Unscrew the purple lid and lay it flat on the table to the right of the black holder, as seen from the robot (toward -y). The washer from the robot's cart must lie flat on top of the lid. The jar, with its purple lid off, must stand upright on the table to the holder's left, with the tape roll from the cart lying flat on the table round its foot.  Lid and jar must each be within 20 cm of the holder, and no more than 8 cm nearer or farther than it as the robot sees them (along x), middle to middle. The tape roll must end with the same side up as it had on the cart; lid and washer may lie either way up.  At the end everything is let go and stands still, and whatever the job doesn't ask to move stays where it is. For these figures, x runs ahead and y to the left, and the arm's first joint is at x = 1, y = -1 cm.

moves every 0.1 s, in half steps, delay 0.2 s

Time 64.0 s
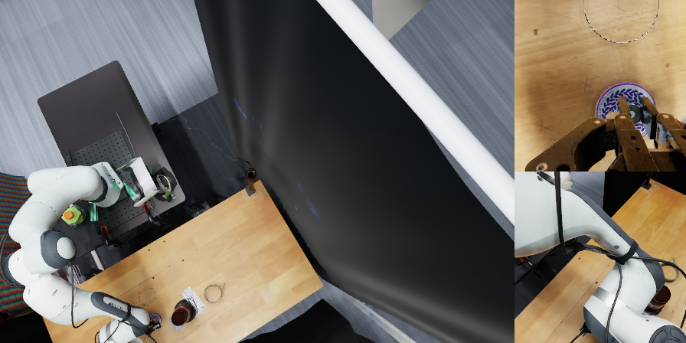C578 R380878160497598520595497531018e331749234

R498518496
R500508496
hold
hold
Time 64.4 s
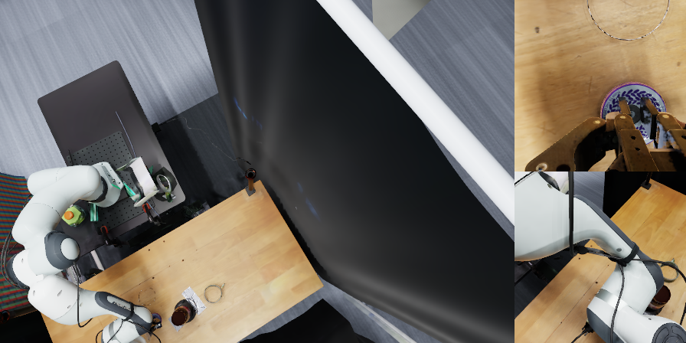C578 R379881160493598519595500531018e332751234

R496500502
R496500504
R496500504
R496500504
R498500504
R498500504
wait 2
R498500502500500498515
R498500502500500498515
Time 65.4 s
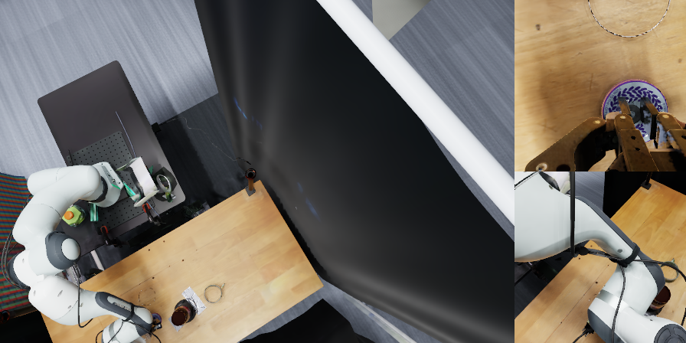C578 R379881159493598519595501531018e332752233

R498500502500500498515
R500500502500500498507
hold
R502498504
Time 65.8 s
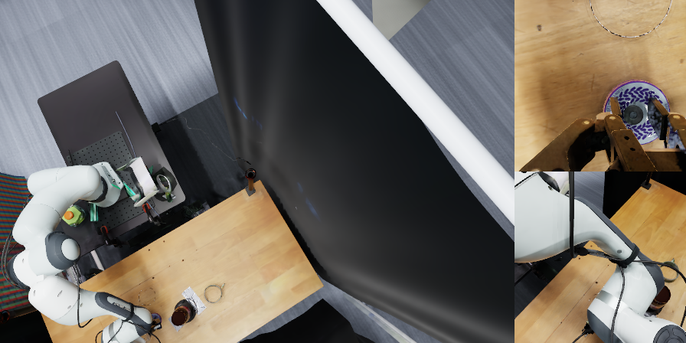C578 R379882159493598519595501530033e332752233

R502498504
R502498504
R502498502
R502498502
R502498502
R504476502
R504456502
R510416503494494497516
R514382503487490495516
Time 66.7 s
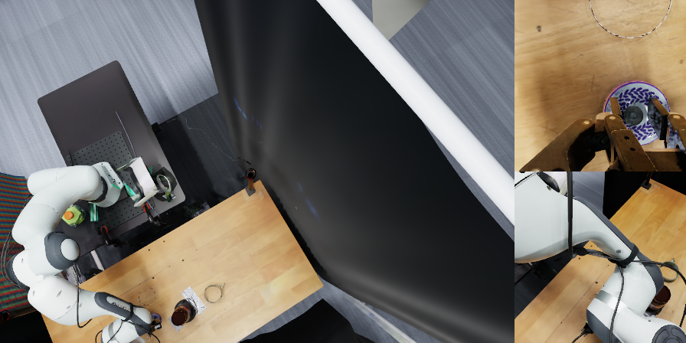C578 R379881159494598519595500530033e332750234

R519354506481484494534
R521340510477480492526
R538346518477480490536
R555358527477482490527
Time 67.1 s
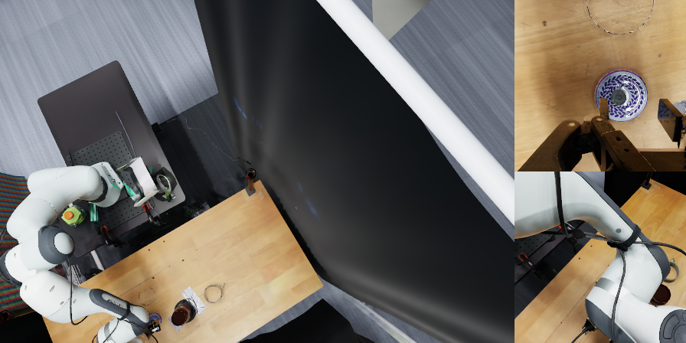C578 R383865158496599511593500536060e331741240

R571398531485488493519
R583436532491492495510
R589464527496496496500
R594484521
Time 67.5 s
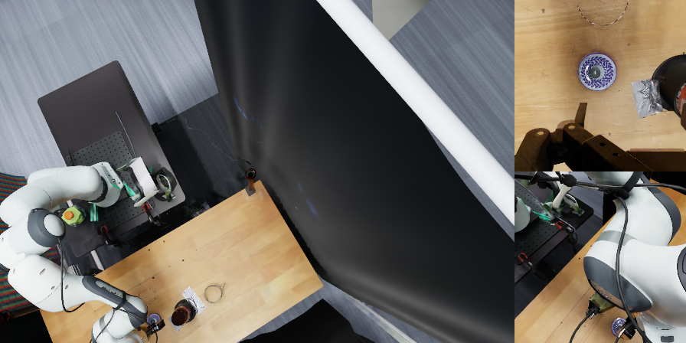C578 R392847162499600501589501545088e331731249

R600490516
R597490507
R590500499498506498500
R576510495500506500500
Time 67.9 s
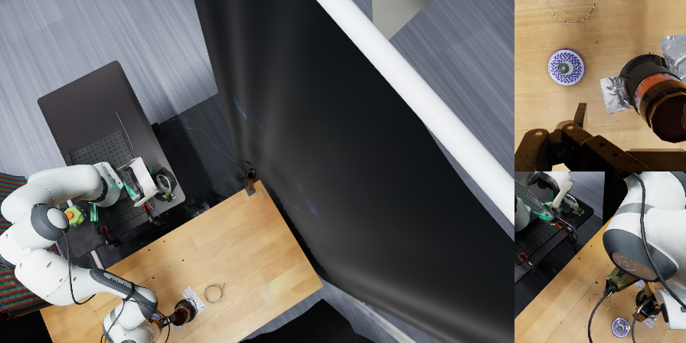C578 R403846167499600501588500547088e335730251

R555514489500506500500
R538522480
R524526476498506502500
R520526474498506502500
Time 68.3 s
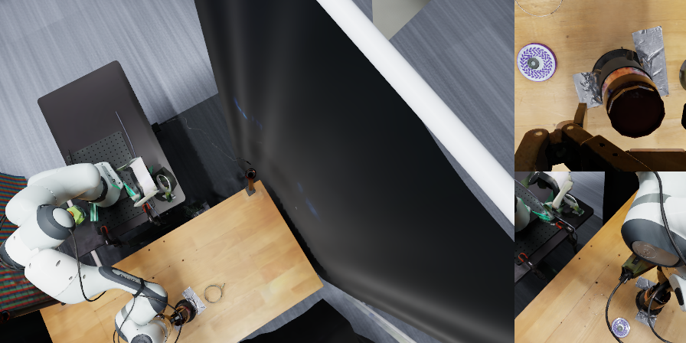C578 R413848171501600501589498546088e339733250

R518522474496504502500
R515518472496504502500
R513516473496504502500
R513516473494504503500
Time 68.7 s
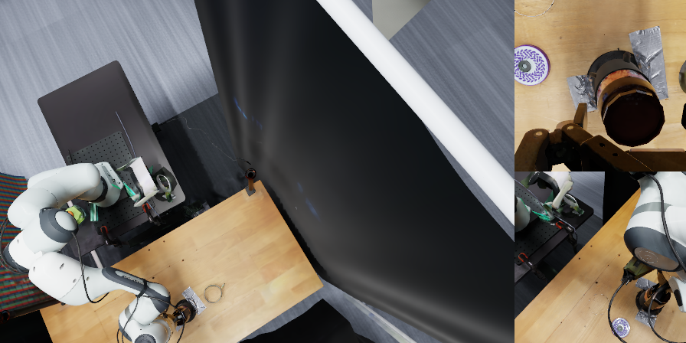C578 R414852171501600503589498546088e339735248

R513518473494504503500
R514514475494504503500
R512510475496506502500
R512504475496506502500
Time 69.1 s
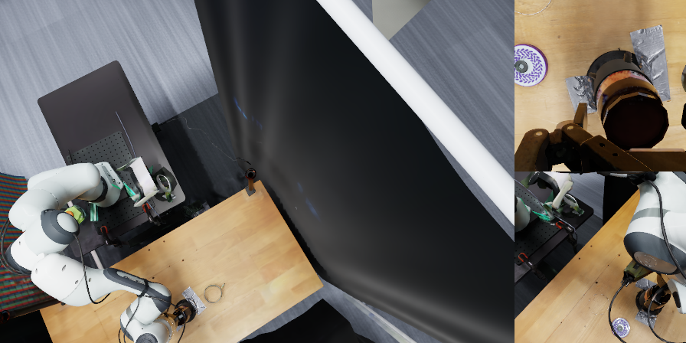C578 R414855171501600502589498546088e340736247

R511498473494504503500
R511498473494504503500
R512498475494504503500
R510498479496504502500
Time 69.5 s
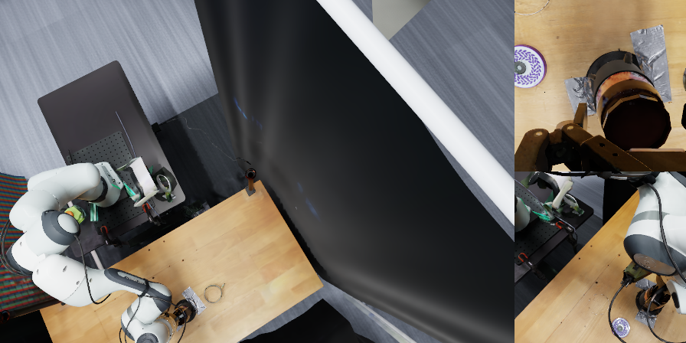C578 R414855170501600502589498546088e340737247

R507500485
R503502492
hold
R496500502
